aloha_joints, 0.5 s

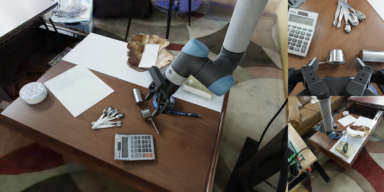R joints -183 2 91 -200 -66 -53, 577 204 75, 29 39 -88, 81 -59 0, 75. Camera 337 610 691, 37 -53 -76, -81 -59 3
[-3.194, 0.037, 1.589, -3.493, -1.158, -0.927, 0.88]

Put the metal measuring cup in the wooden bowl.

[-3.151, 0.149, 1.416, -3.447, -1.170, -0.882, 0.88]
